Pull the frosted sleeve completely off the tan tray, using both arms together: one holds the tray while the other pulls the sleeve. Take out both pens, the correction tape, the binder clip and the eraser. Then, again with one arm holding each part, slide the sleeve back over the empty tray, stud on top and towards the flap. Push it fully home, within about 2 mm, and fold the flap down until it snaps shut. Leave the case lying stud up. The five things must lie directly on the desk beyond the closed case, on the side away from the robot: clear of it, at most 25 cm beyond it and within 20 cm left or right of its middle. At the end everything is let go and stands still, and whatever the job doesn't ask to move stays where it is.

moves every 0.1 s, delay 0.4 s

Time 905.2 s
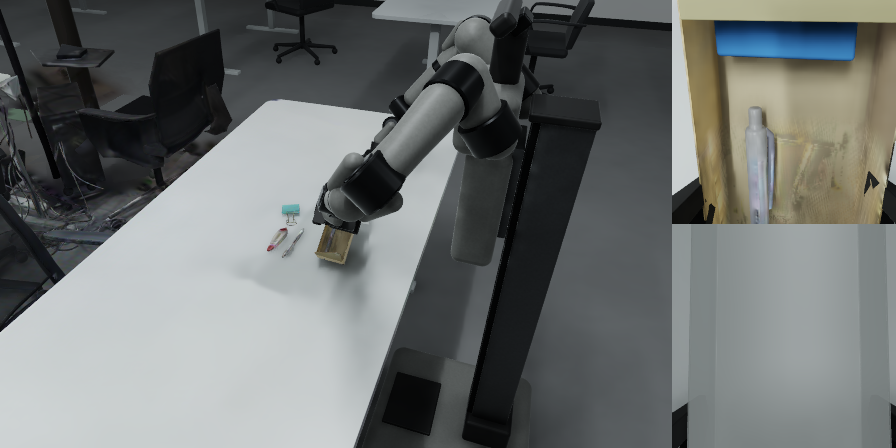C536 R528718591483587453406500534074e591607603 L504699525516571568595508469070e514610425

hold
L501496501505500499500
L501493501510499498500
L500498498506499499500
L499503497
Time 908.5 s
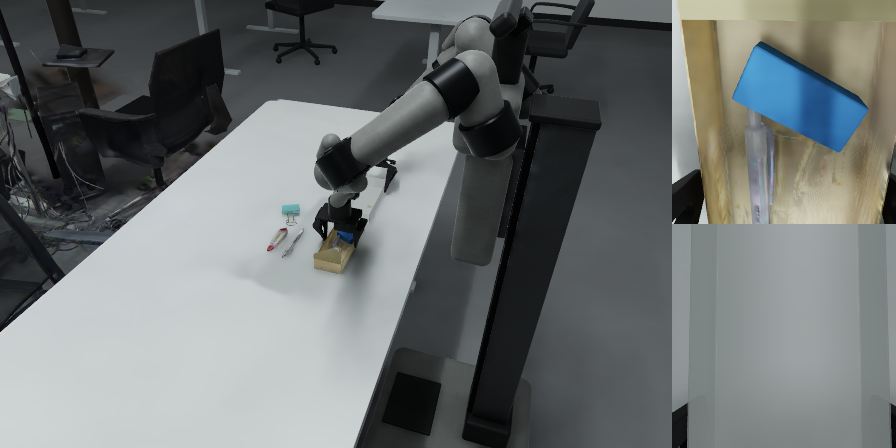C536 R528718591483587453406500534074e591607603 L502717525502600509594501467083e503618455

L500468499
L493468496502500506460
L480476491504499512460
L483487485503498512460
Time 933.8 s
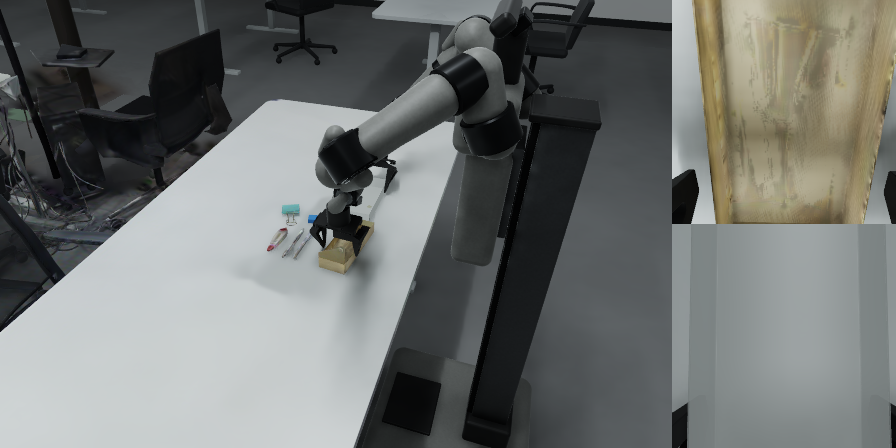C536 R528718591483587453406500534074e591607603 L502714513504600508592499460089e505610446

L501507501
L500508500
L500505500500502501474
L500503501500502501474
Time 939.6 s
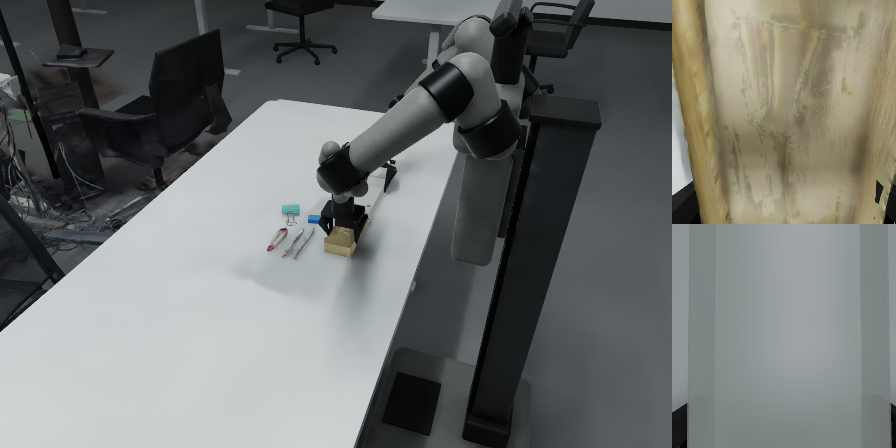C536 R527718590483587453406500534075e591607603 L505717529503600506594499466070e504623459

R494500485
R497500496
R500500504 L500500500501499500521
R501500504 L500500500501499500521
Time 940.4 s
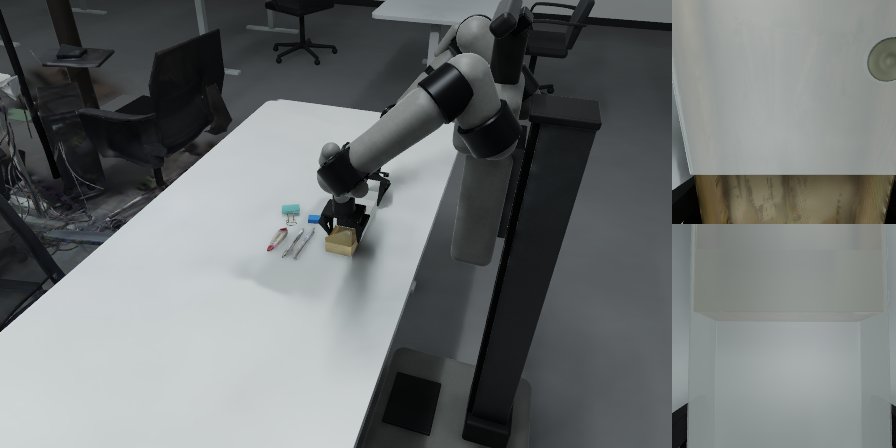C536 R521718573483587453406500533074e588609603 L505717530503600508594499466082e504624459

R501501503 L498499498
L494491487503500500500
L491483477507500498500
L487485477504499499500
L486493477507499498500
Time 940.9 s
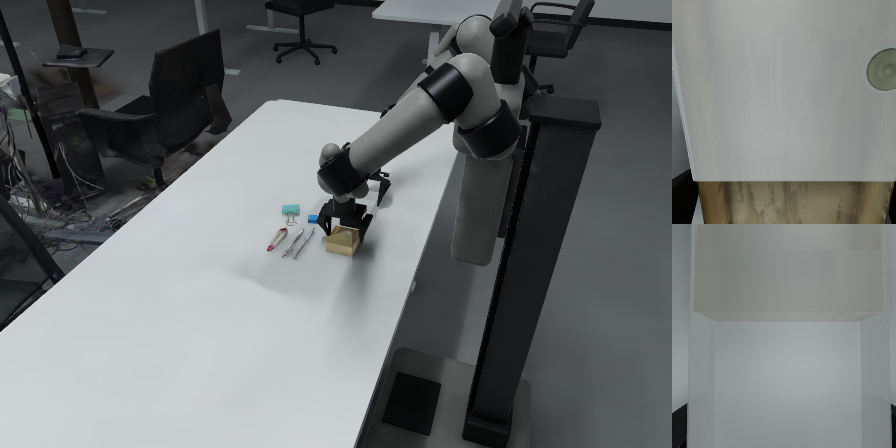C536 R521718573483587453406500533074e588609603 L506717530503600508594500466089e504623457

L492497479513500496500
L488500469515499495500
L485501467514499495500
L489501469514499495500
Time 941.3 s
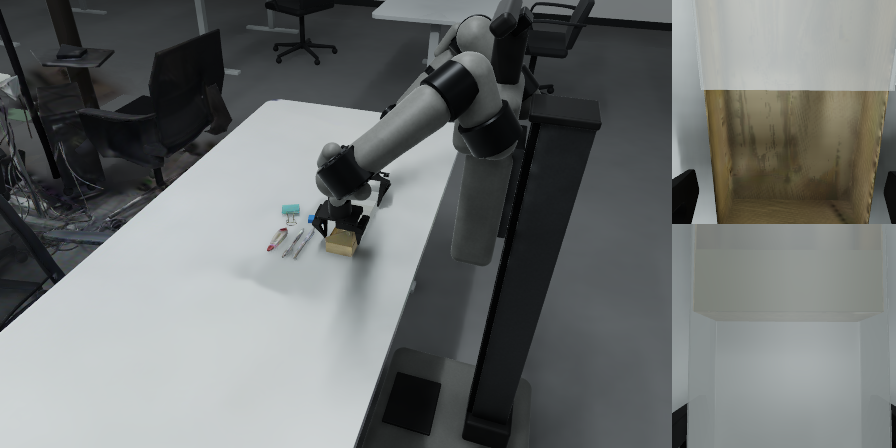C536 R521718573483587453406500533074e588609603 L504713524506598517594499467089e505618447

L493503472513499494500
L496505479508499496500
L497508490502499499460
L501509500500500499460
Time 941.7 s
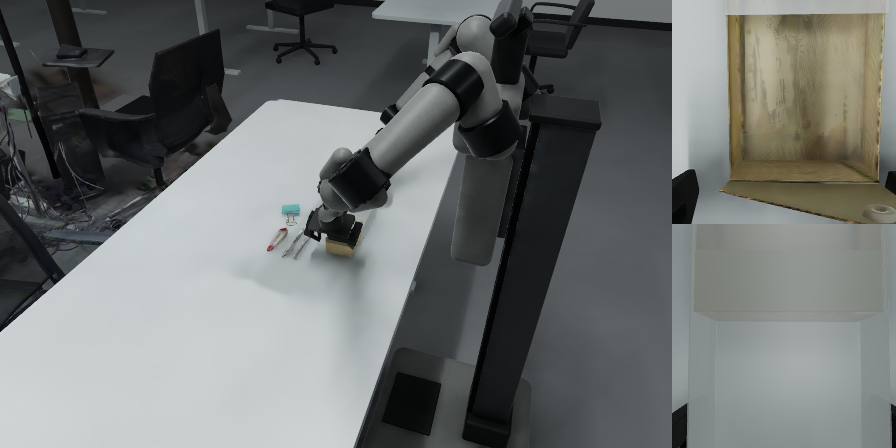C536 R521718573483587453406500533074e588609603 L499711516513591538594501466089e510612432

L504511504501501499465
L502512503501501500485
L503509506
L505505510
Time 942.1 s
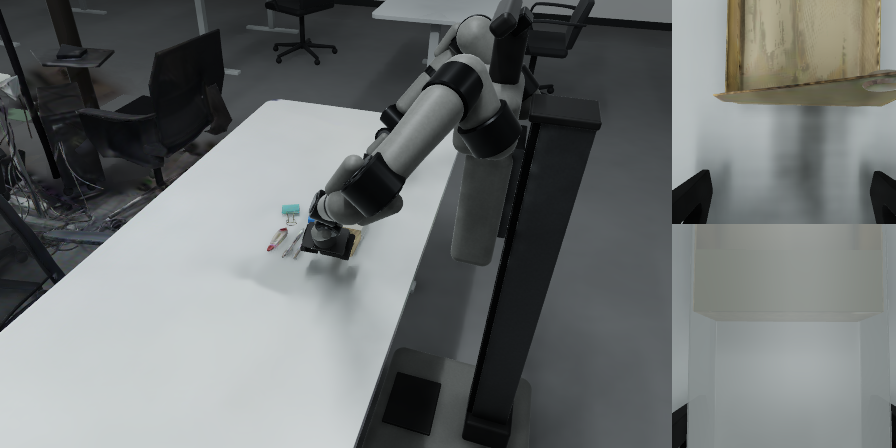C536 R521718573483587453406500533074e588609603 L497713509516587546595500468065e514611425

L504503510
L502503505
L502503504
L501503505
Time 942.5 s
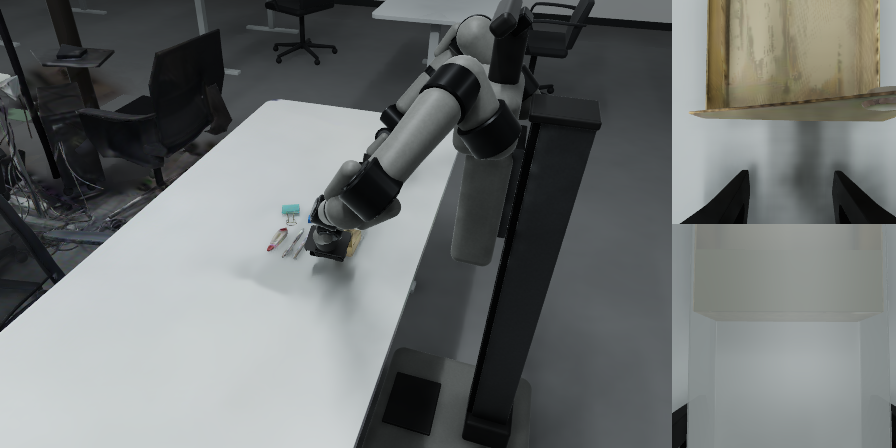C536 R521718573483587453406500533074e588609603 L499716510517587547594499467039e513614426

L502503505
L502503505
L502503505
L502503504
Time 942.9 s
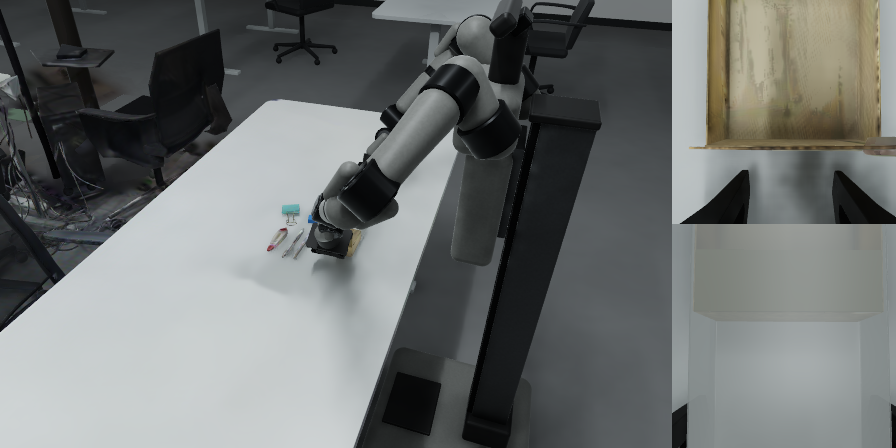C536 R521718573483587453406500533074e588609603 L499716513517586547594500466039e512615427

L501503502
L501503500
L500502500
L501502500
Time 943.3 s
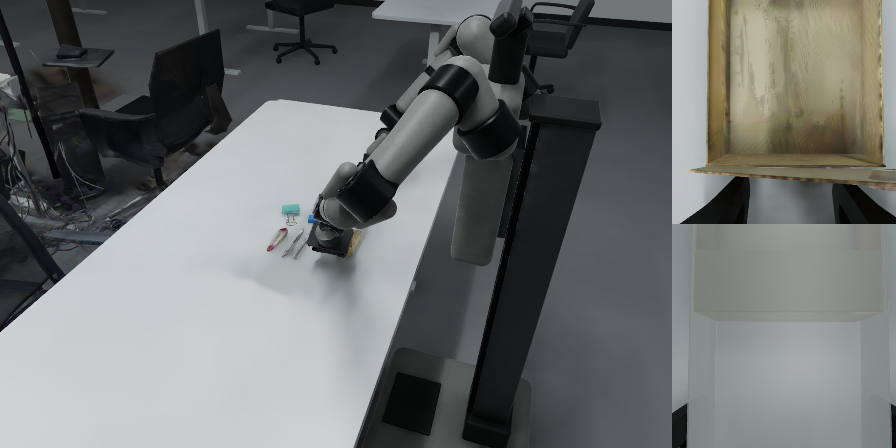C536 R521718573483587453406500533074e588609603 L500716515517587547594500466039e512616428

L501502500
L501502500
hold
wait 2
R496500488
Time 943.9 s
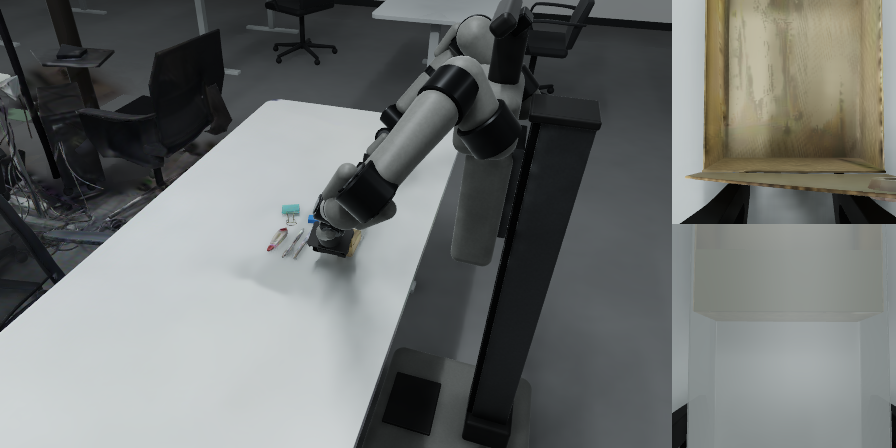C536 R521718573483587453406500533074e588609603 L500717515517587547594500466039e512616429

R491500477
R488500470
R488499464
R490499467
R491499472
R494499481
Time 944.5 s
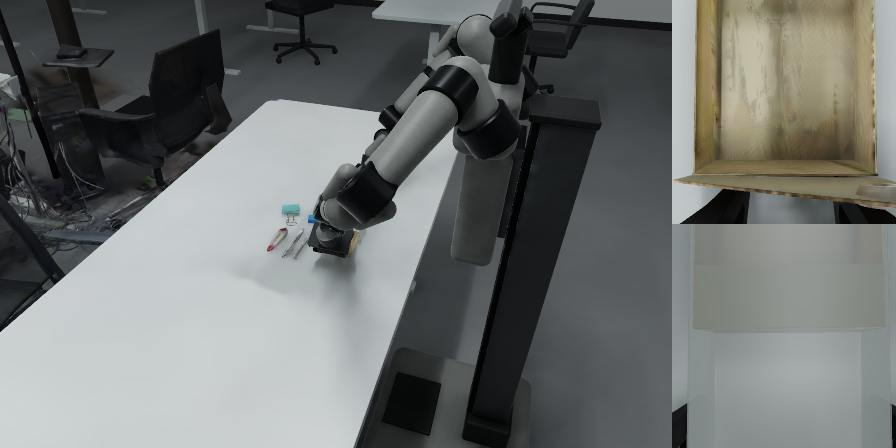C536 R519718570483587455406499534074e587609602 L500717515517587547594500466039e512617429

R495499485
R495499487
R495500486
R496500486
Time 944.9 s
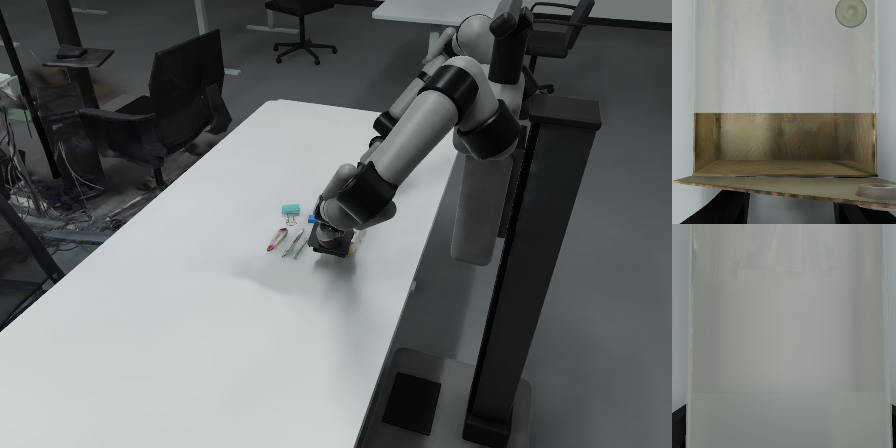C536 R516718559483587454406499534074e583612602 L500717515517587547594500466039e512617429

R497500489
R499500492
R500500494
R501500497
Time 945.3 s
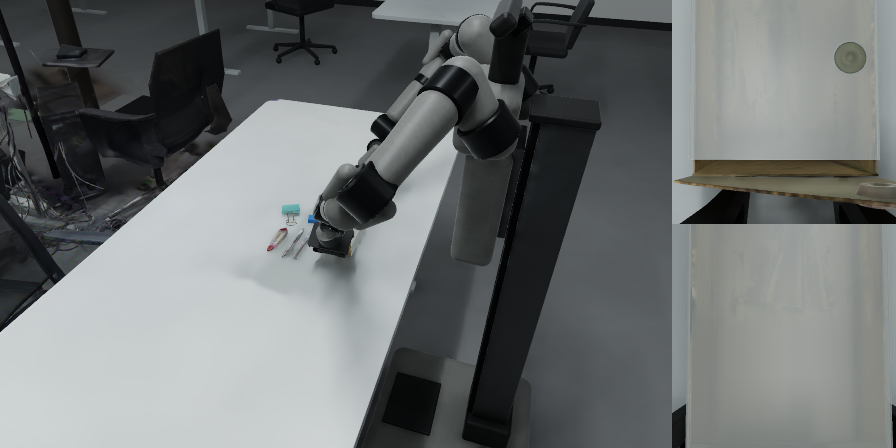C536 R514719556483587454406499534074e582613601 L500717515517587547594500466039e512617429

R501500499
R502500501
R503500503
R503499502
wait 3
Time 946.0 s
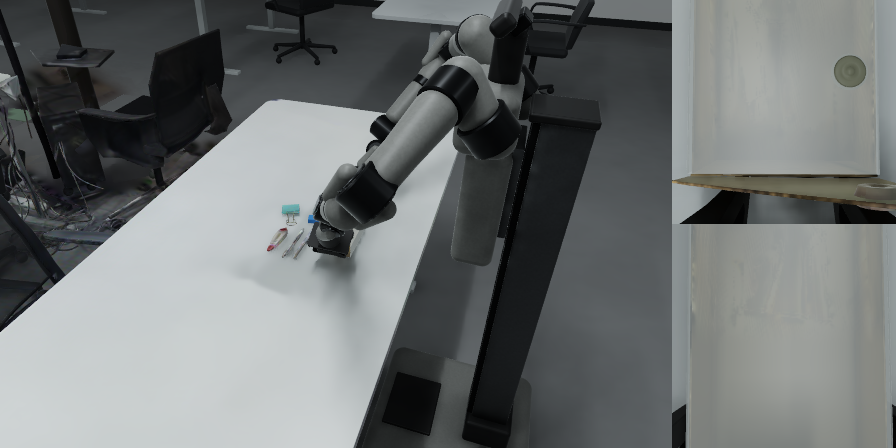C536 R514718555483587454406499534074e581613601 L500717515517587547594500466039e512617429

hold
hold
hold
hold
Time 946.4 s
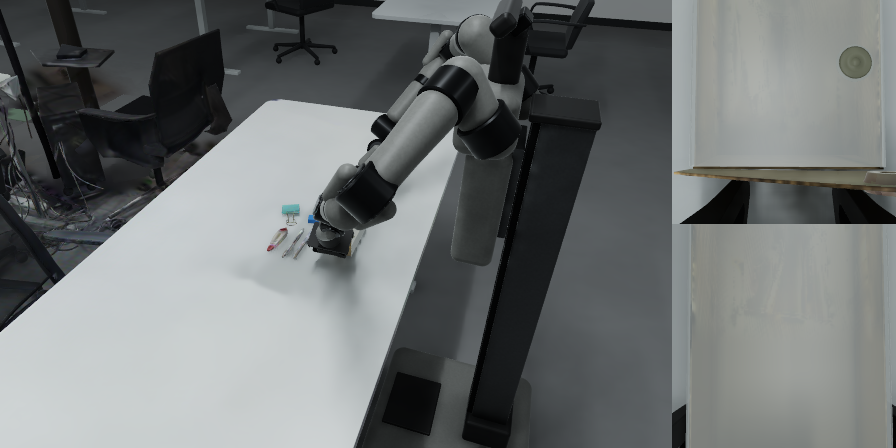C536 R514718555482587453406499534074e582613601 L500717515517587547594500466039e512617429

hold
L501491494505500498467
L501483488511500496467
L505474486514499494481
L510471489515499493500
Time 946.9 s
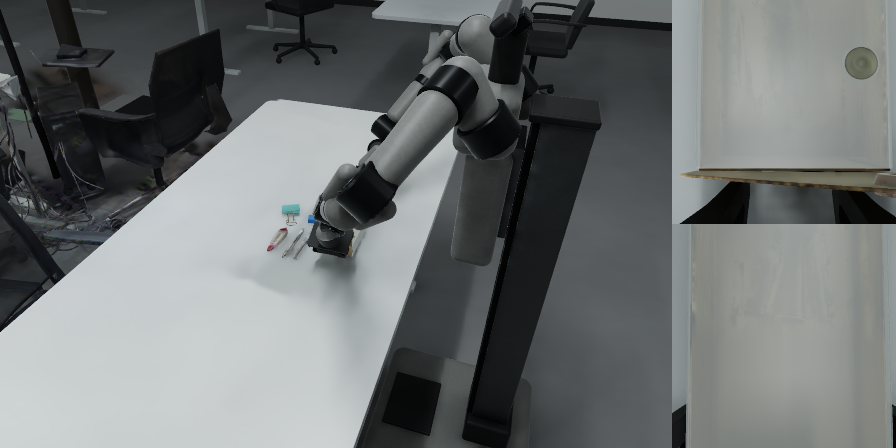C536 R515718555483587453406499533074e582613601 L500717515517587547594500466039e512616428

L513476504511500495506
L511487512505499497500
L511496520
L509500522
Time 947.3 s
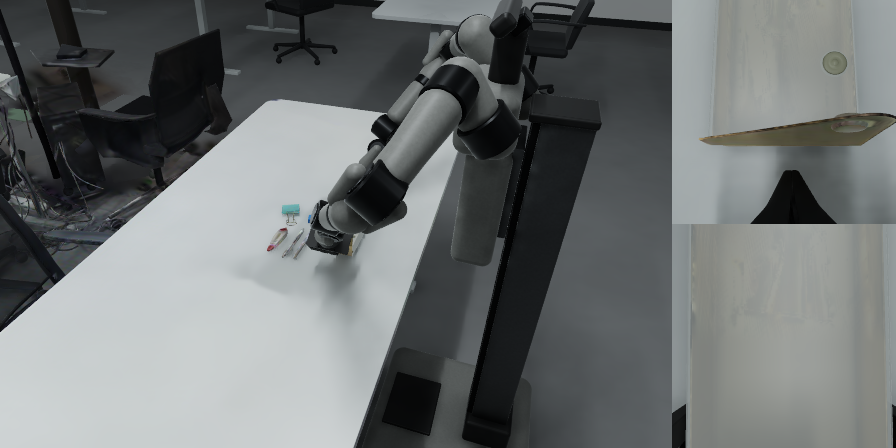C536 R515718555483587453406499533074e582613601 L501710513521577560594501466001e515613423

L506502513
L504503511
L503506510
L503506511
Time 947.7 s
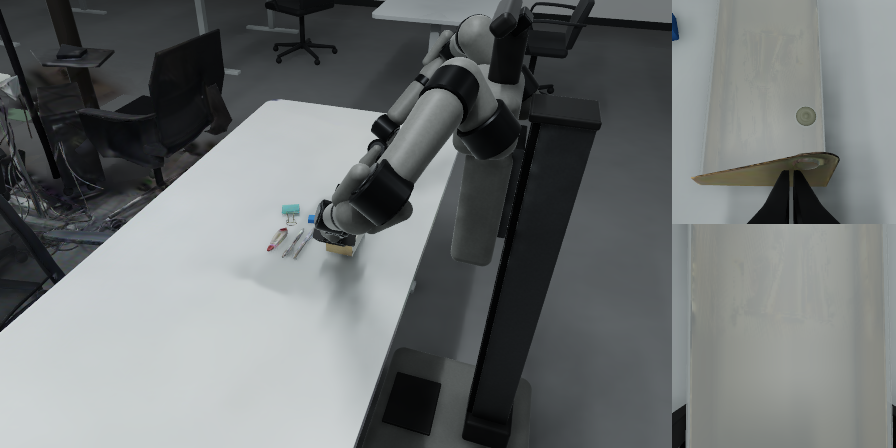C536 R515718555483587453406500533074e582613601 L505705517524571566594499467002e517612421

L501507506
L499508502
L500508502
L500506500
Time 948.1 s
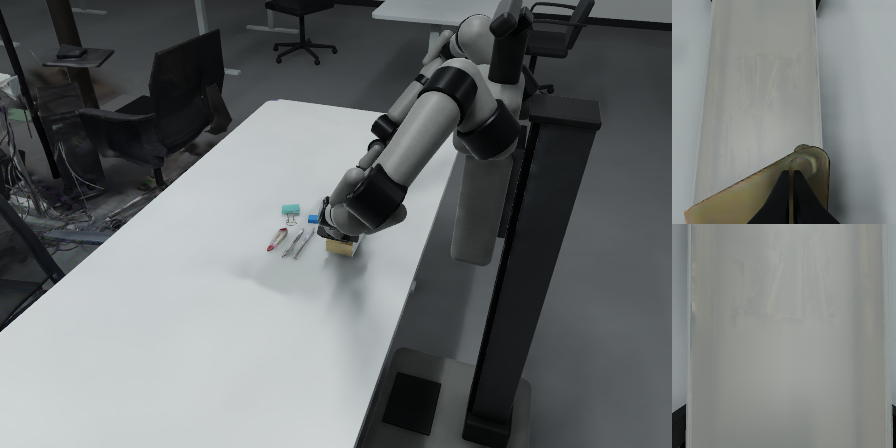C536 R515718555483587453406500533074e582613601 L508706522524571566594499466002e515615424

L500506500
L500506500
L499507500
L499506500
